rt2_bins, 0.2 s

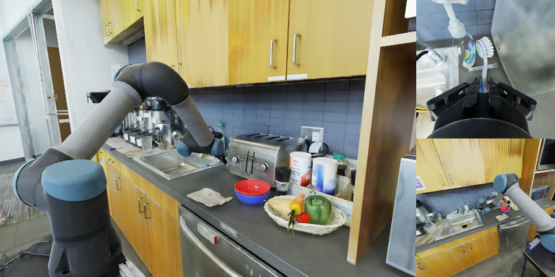R 743 330 57, 63 -13 -77, -19 -98 1, 15. Camera -55 -538 416, 61 77 -19, 78 -63 -2

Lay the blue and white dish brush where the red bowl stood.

0 121 128 135 128 128 128 255
